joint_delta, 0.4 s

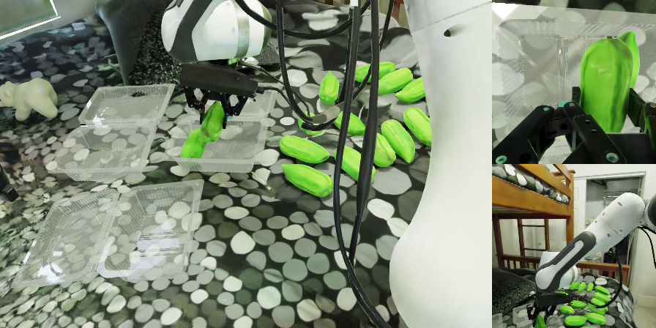R joints 28 37 8 -101 9 145 26, 552 416 110, -1 21 -98, 1 98 21, 47. Camera -250 176 724, 72 16 -67, 13 -99 -10

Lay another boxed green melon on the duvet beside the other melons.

R502485497482498504510460
